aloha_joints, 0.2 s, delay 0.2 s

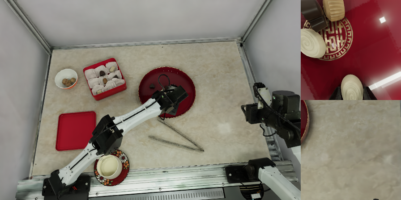R joints 5 50 51 -52 -1 0, 245 -377 207, 62 6 -78, 9 -100 -1, 44. L joints -58 153 137 -56 -12 -32, 344 -73 18, 34 -15 -93, -40 -92 0, 27. Camera -10 37 927, 40 -2 -92, -6 -100 0
[-1.009, 2.665, 2.394, -0.974, -0.206, -0.554, 0.29, 0.079, 0.865, 0.882, -0.909, -0.010, -0.002, 0.49]

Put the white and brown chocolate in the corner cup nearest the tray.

[-0.965, 2.489, 2.340, -1.029, -0.190, -0.563, 0.25, 0.079, 0.865, 0.882, -0.909, -0.010, -0.002, 0.48]
